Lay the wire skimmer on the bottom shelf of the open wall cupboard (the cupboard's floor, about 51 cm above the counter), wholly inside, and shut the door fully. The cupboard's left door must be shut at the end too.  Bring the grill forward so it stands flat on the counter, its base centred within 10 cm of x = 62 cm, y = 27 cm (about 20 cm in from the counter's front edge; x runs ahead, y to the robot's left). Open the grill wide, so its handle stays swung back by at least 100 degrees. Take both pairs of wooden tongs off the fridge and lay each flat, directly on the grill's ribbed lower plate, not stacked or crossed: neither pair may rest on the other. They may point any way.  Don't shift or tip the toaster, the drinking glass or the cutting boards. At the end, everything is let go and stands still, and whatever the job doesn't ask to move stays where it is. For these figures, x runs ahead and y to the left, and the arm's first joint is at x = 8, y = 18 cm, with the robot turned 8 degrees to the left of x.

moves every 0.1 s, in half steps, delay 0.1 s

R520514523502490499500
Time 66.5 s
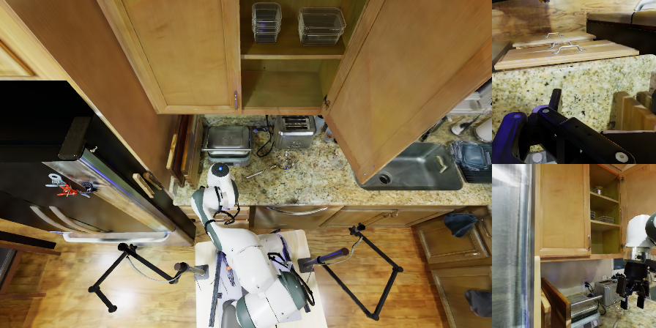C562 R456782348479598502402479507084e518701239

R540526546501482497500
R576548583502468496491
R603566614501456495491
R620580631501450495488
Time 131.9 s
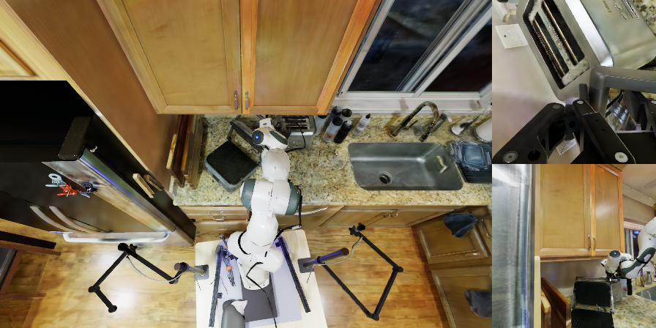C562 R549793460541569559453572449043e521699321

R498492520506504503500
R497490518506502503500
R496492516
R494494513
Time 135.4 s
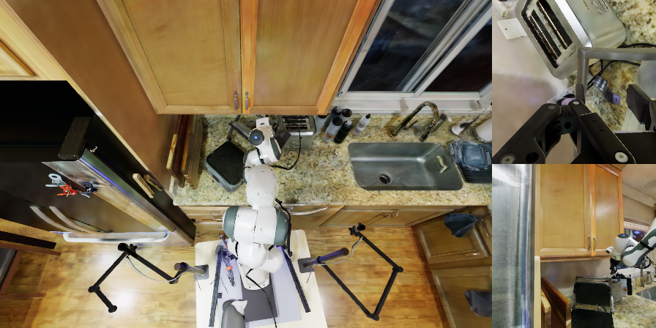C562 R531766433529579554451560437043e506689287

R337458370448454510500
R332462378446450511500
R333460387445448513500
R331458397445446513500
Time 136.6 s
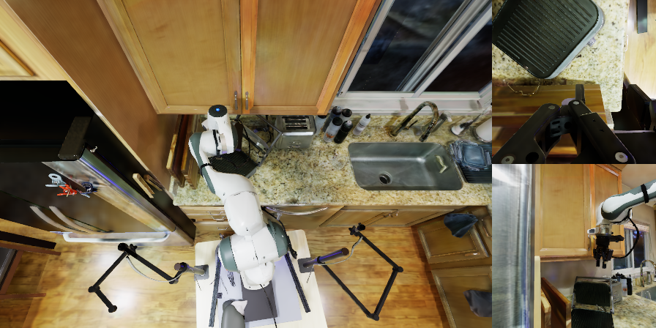C562 R457748392479598503494501400043e506688274

R351464406492488581500
R356464399495492584500
R357466398499496586500
R358468395499498586500
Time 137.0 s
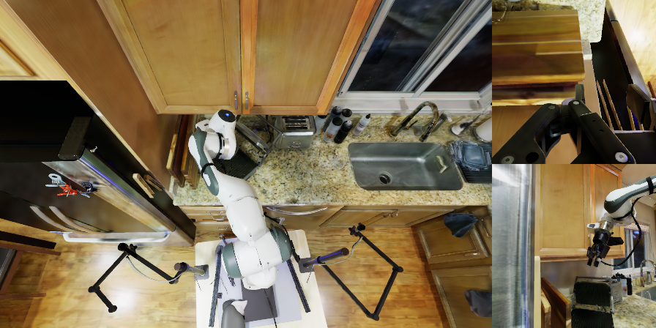C562 R434742381442582498496495400043e510689269

R361470396501498585500
R364470396501500585500
R367468399501500585500
R371468401501502585500
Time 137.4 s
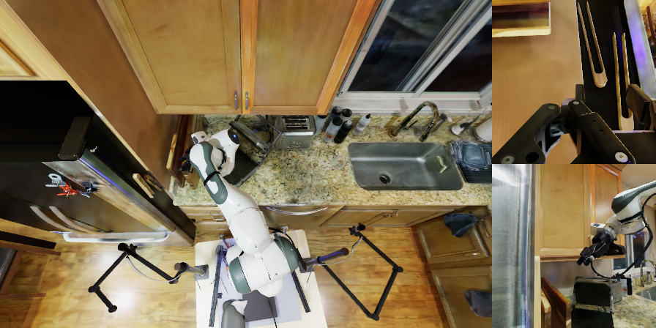C562 R414738370417556497498492400043e514691263

R375466404503502584500
R378472421503502570500
R378478437503502554500
R415484461504502535500
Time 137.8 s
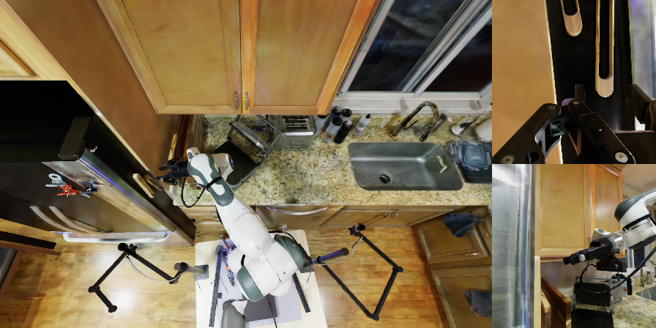C562 R394735358402522498500490401043e518691262

R449490483505502520500
R478490499504502511500
R491486505505502509500
R492484502505502509500
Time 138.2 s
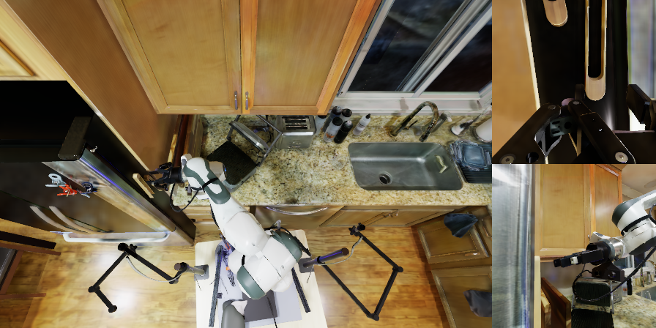C562 R389735356402517498500489401043e517691264

R492484502505502509500
R493488500504500507500
R495492499
R496496498
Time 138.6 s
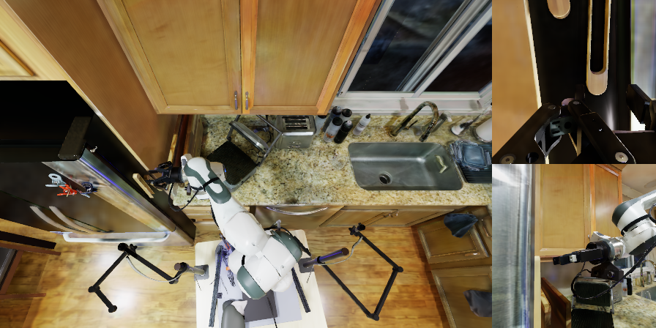C562 R388733356401514499500491400043e517691264

hold
hold
hold
hold
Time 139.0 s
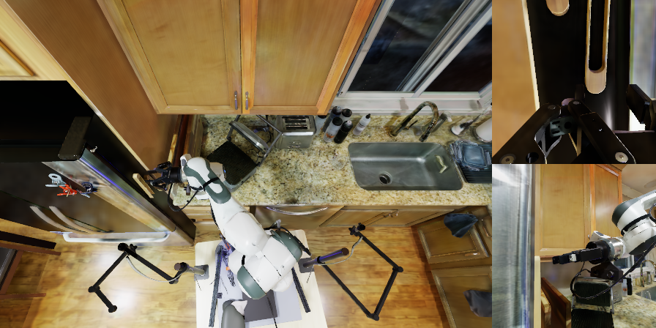C562 R388733356401514499500492400043e517690265

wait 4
R486502499
R470502501
R449506504
R432510507
R432512507
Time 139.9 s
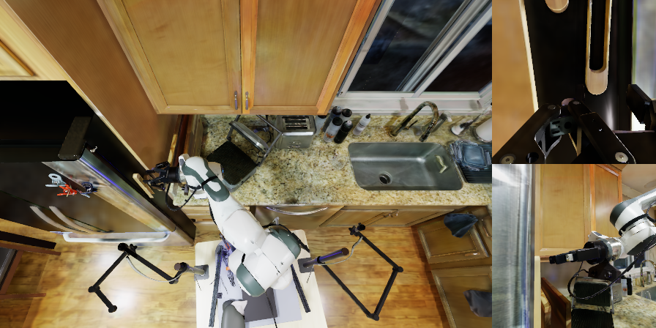C562 R384733356401512498501491400043e516690267

R439512506
R450510506
R457508506
R471506503
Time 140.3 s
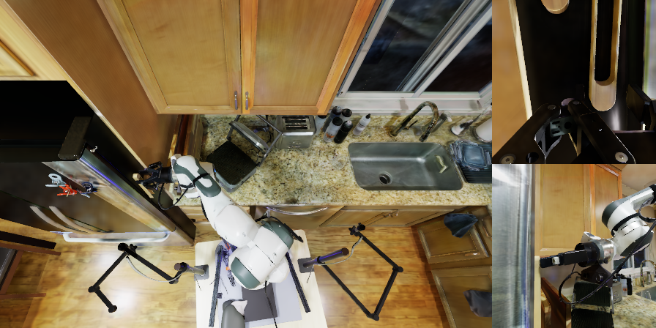C562 R376735356401513498501491400043e512689272

R484506500
R493504500
hold
R497500499501502497460
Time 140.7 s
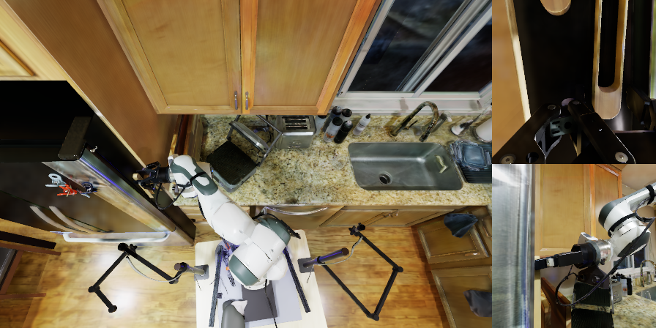C562 R374735356401513498501491400042e510688273

R497500499501502497460
R497500499502502499460
R497500495500500500469
R496498493500500500475
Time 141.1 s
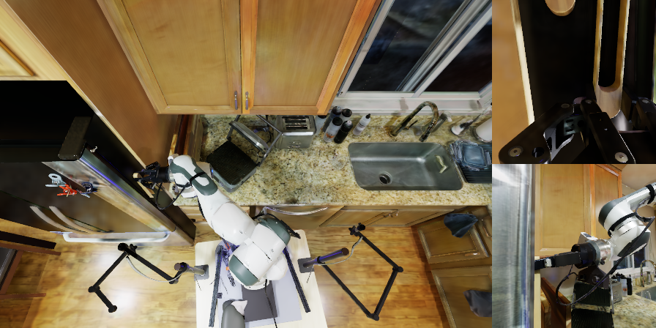C562 R374735357401514499500492400025e510688273

R496498493500500500475
R496498493500500500475
R496498493
R496498493
R496498493
R496498493
R508498493
R519498493
R538498490
R555496487
R580494479
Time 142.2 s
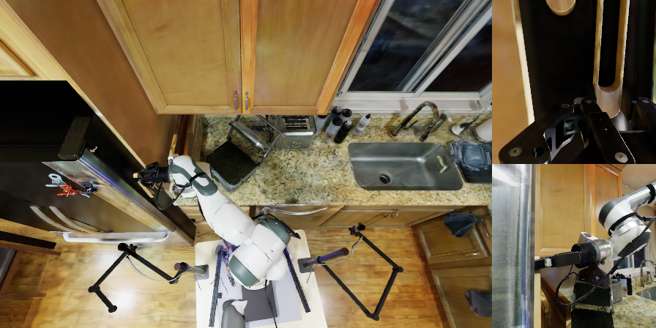C562 R375735357401514500499492400025e511689272

R600490470
R589492469
R568494470
R544500472495494499490
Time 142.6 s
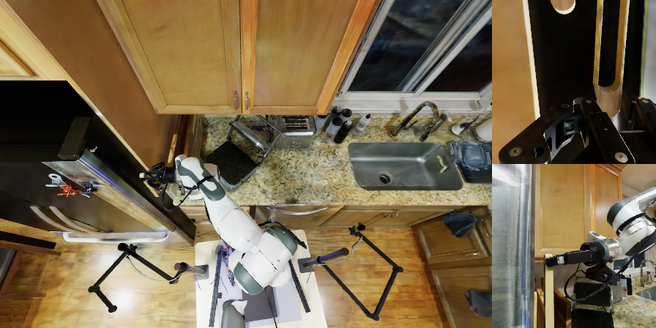C562 R384734356401513502498494400025e515690267

R529504478495494499490
R523506484494494497490
R522506487494494497490
R519502489495496499490
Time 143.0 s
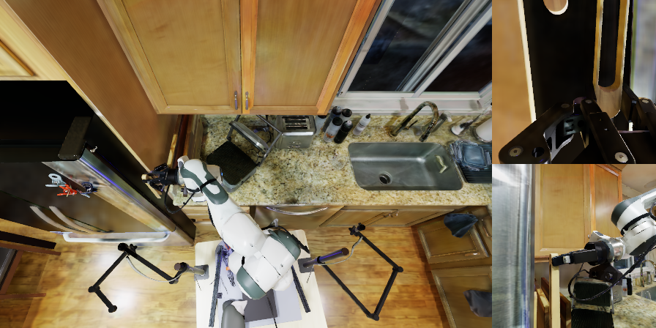C562 R386734354401514499500493400025e517691264

R514498492
R509498495
R502498496
hold
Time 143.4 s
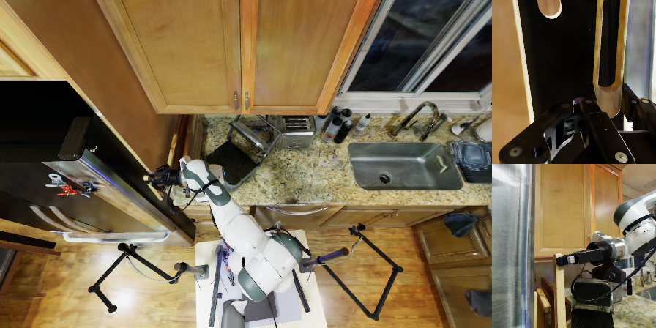C562 R388734353401514499500491400025e518691263

hold
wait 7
R524526514501502486490
R549548525500502472490
R590582543500506449490
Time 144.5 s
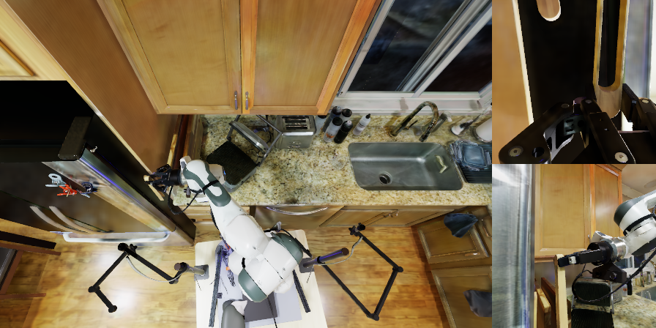C562 R391739355403523498500492400025e518691262

R620602555500508436490
R641614559502510427490
R647616558502512425490
R646616556502510425490
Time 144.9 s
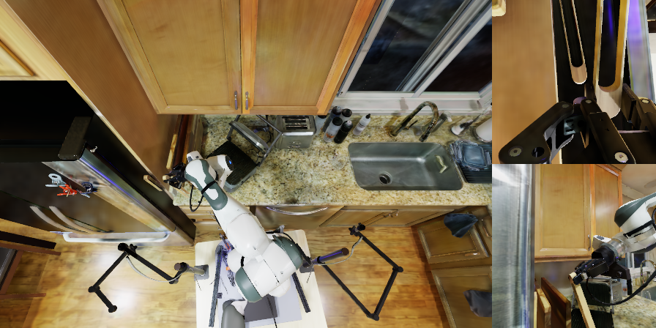C562 R409754363416554501495493400025e516691260

R642616554501510426490
R624616562500508428490
R606616575500506433490
R576614595500504440490
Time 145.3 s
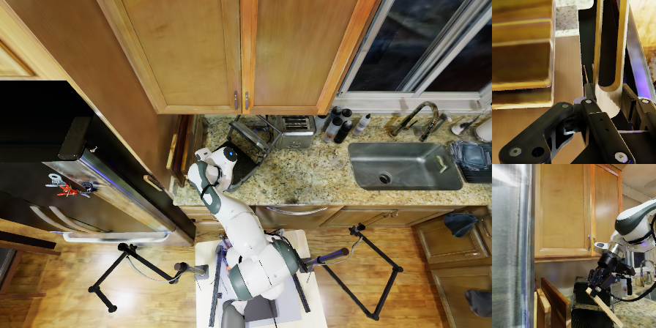C562 R431773372443582504489497401025e511691263

R552608618501504446490
R527604642502504452490
R510602656501502458490
R499604665500502461490
